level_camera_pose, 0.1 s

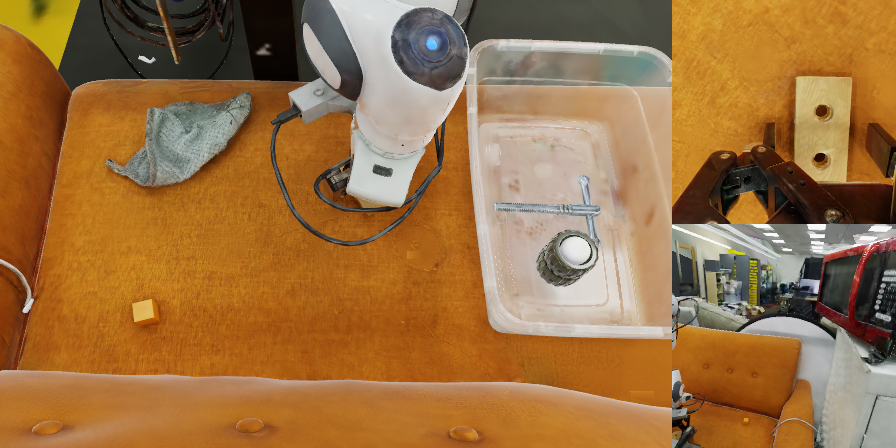R 40 656 401, -11 97 21, 86 -1 52, 68. Camera 675, 0 89 45, 100 0 0
R510664350489597521586499552068

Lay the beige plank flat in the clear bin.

R510664350489597520586499550028
